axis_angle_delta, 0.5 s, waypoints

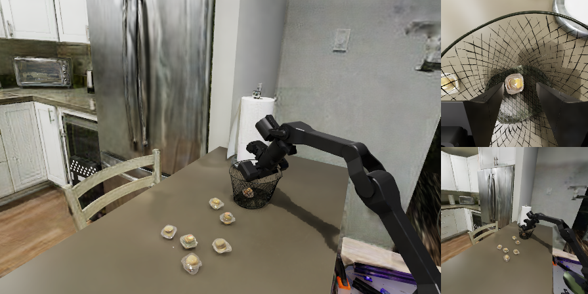R 522 -256 78, 49 -22 -85, -43 -90 -1, 45. Camera 249 542 496, 43 -83 -35, -88 -48 6

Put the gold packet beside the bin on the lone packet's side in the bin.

position: -0.6 0.3 1.6; rotation: -0.59 0.80 -0.11 0.2; gripper: 6.3
